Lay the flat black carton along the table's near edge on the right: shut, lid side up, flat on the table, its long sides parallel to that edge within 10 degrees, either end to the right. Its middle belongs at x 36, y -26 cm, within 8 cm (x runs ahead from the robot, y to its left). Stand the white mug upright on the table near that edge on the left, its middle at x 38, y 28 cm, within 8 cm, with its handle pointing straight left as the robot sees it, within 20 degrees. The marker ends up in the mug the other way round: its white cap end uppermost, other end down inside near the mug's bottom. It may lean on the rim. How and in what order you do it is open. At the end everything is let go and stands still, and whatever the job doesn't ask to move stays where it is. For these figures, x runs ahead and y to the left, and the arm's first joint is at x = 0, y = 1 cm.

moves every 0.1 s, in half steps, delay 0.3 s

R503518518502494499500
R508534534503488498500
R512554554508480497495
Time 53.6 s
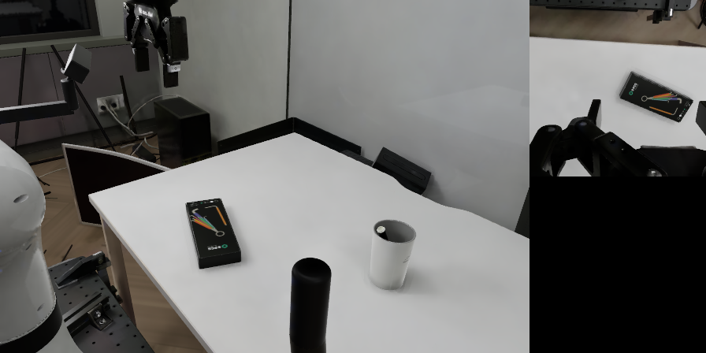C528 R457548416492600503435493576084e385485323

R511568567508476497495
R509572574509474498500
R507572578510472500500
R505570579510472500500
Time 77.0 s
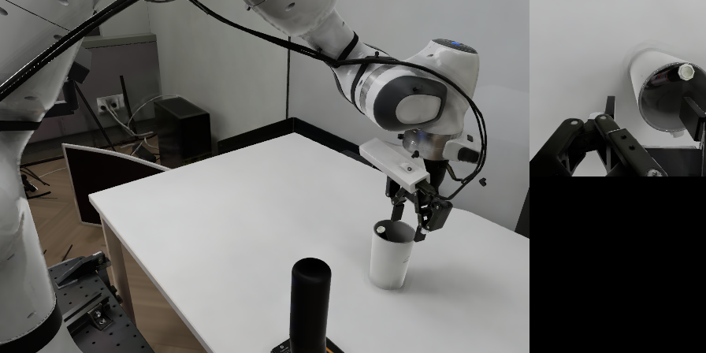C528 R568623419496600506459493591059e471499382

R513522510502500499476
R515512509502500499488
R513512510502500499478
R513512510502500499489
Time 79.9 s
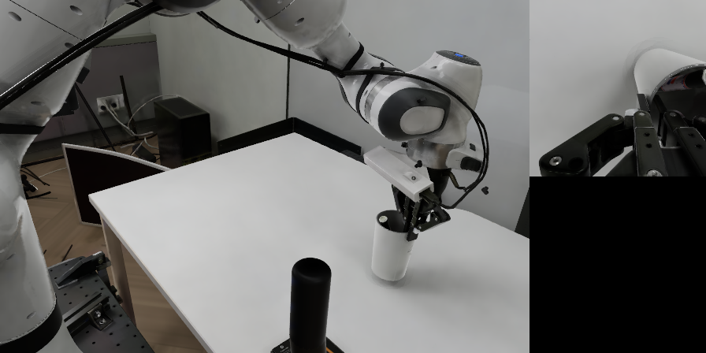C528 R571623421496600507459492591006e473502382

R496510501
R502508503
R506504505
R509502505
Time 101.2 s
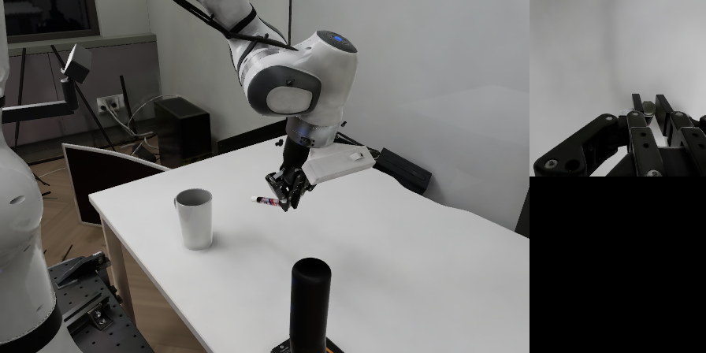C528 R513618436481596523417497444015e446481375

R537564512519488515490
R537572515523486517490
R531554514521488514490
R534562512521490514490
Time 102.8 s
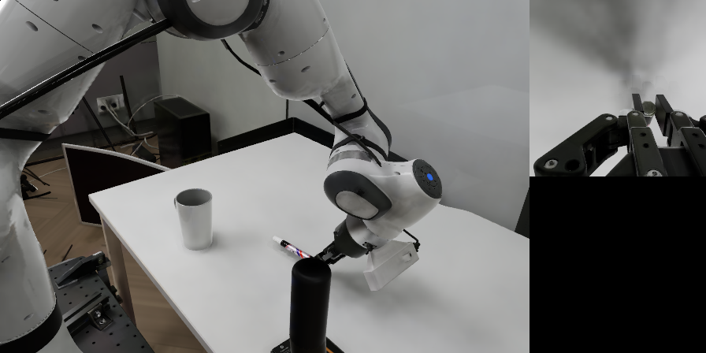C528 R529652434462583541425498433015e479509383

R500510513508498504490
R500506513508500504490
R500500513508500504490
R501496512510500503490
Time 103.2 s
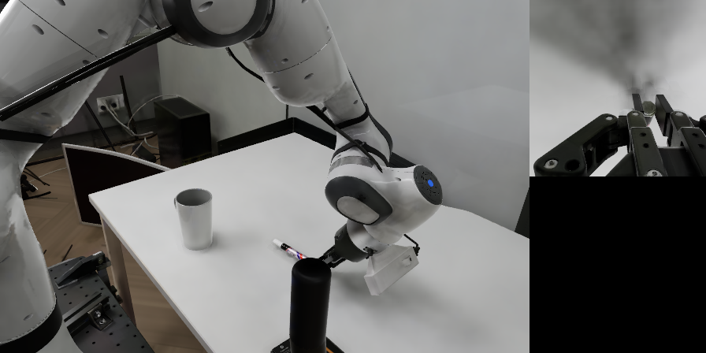C528 R529655434461582541426498433015e480511384

R501494512508500501490
R501494512508500501490
R501494512507500502490
R500494510507500502490
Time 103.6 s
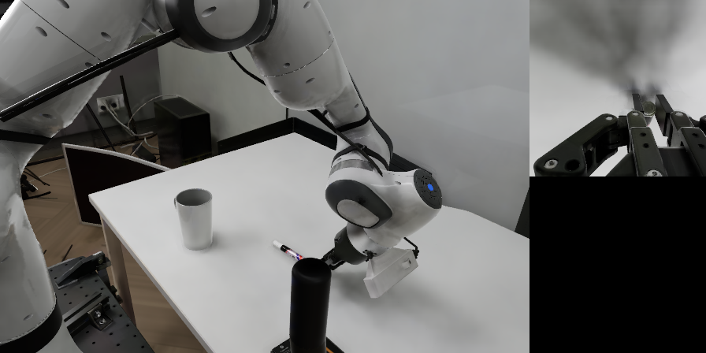C528 R530656434461582541426498433015e481512383

R501496504
hold
hold
hold
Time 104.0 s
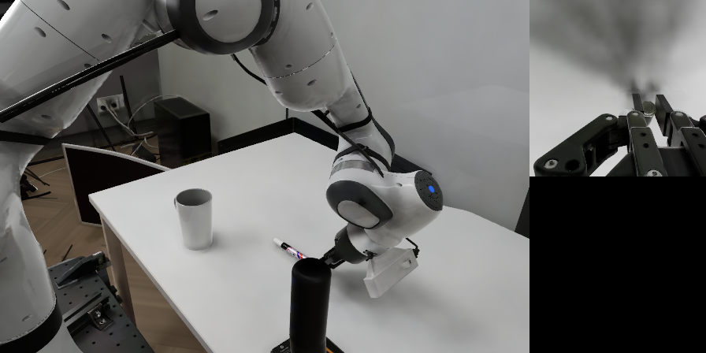C528 R530655435461581544426500433015e481512382

hold
hold
hold
hold
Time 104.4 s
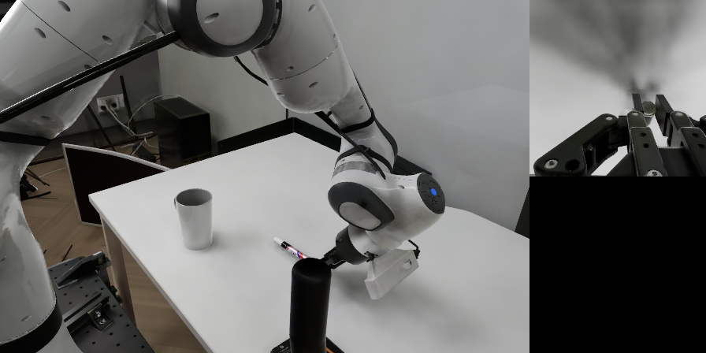C528 R530655435460580545426500433015e482512382

R500500500498500501515
R500500500498500501515
R500500500499500498515
R500502500497500500507
hold
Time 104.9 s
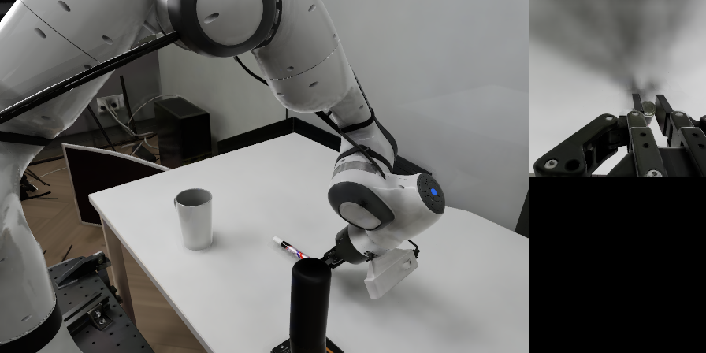C528 R530655435460580545426500433022e482512382

hold
hold
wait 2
R502502496
R502502496
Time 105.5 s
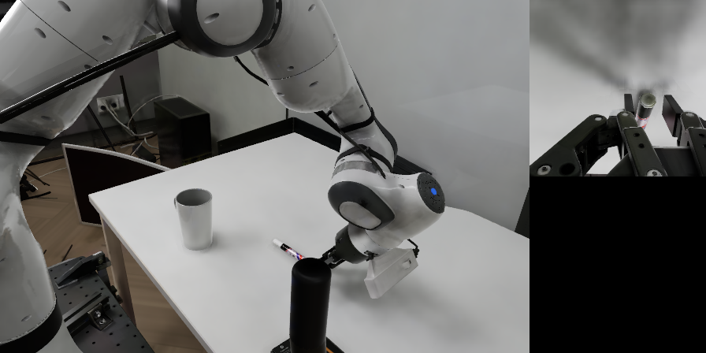C528 R529655436460580545426500433030e482512382

R499492498492500493512
R497484502486500488512
R484470512476500478530
R471454518468498472519
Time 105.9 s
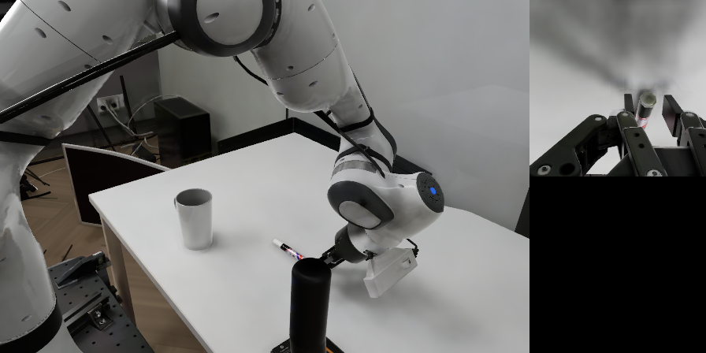C528 R530655436460580544426500433030e481512383

R452448519462496467522
R439446522459496466509
R433456518458496465508
R434468516459498463500
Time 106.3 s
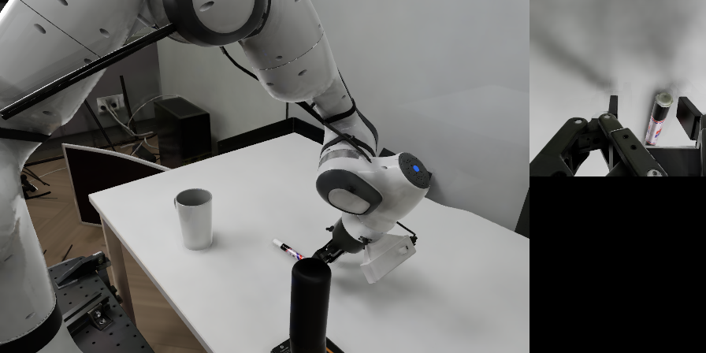C528 R531655440469588536425500434058e476510388

R437478513460498465508
R440484511460498465500
R444486513462498467508
R448486515463498465505
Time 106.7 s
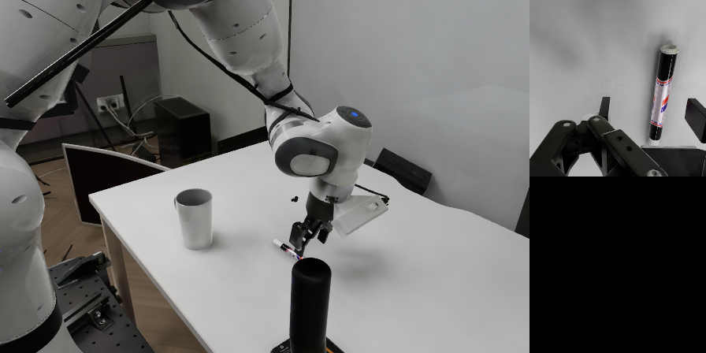C528 R524651448486598515425500434068e463503398

R452488517463496465508
R458494517462496464505
R471500505470498475500
R479514499474498480500
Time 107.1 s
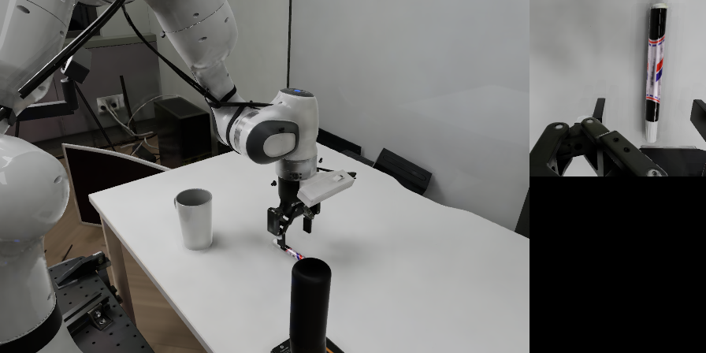C528 R515649454506600493425500434077e446502409

R491522495478498484500
R500522493479498486500
R502518493481498489500
R504520492487498493500
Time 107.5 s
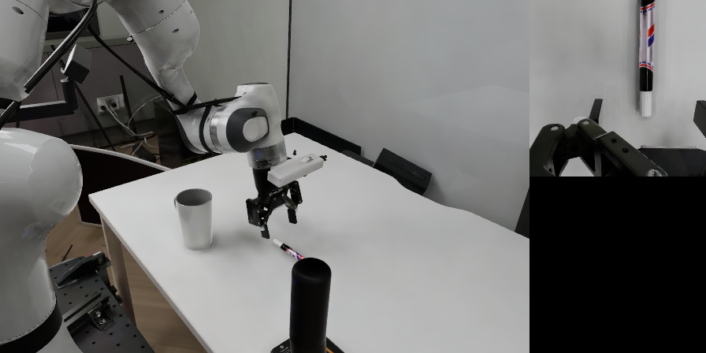C528 R509649458518597483426502433081e434504415

R506520488490498497500
R506520485492500499500
R508520484493500500500
R505520486494500499500
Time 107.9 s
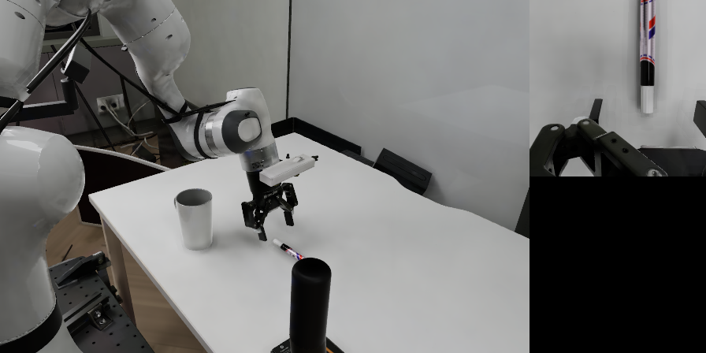C528 R508652460523595477426502433081e430508420

R503522488
R503518488
R501514489
R500510490
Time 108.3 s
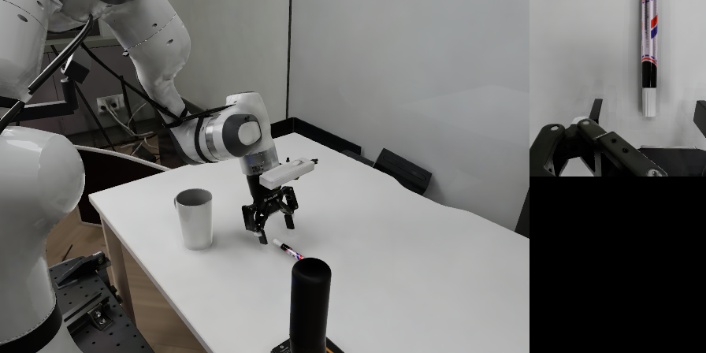C528 R509654459524594476426502433081e430510421

R500508490
R501506492
R500504493
R501502494
